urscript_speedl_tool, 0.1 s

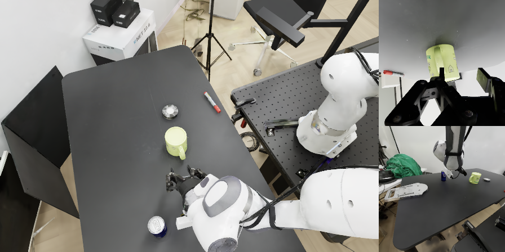R -32 789 307, -31 58 75, -95 -17 -26, 55. Camera 894, 0 85 53, 100 0 0

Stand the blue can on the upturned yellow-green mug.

speedl(in_tool([0.041, 0.055, -0.081, 0.34, 0.45, 0.47]), a=5)
rq_move(70)
